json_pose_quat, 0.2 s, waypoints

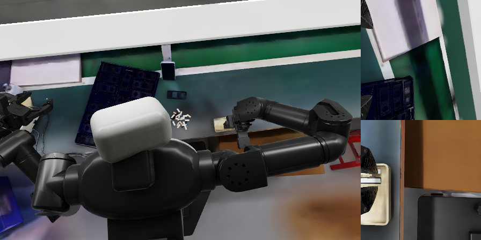R 187 -367 40, 0 0 -100, -2 100 0, 17. L 376 446 249, 74 -31 -60, -38 -92 1, 92. Camera 15 -100 1197, 20 -2 -98, -11 -99 0
{"right": {"position": [0.187, -0.367, 0.040], "rotation": [0.001, 0.008, -1.000, 0.000], "gripper": 0.017}, "left": {"position": [0.376, 0.446, 0.249], "rotation": [0.089, 0.878, -0.172, 0.437], "gripper": 0.092}}

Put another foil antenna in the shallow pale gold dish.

{"right": {"position": [0.224, -0.338, 0.044], "rotation": [0.001, 0.004, -1.000, 0.000], "gripper": 0.016}}
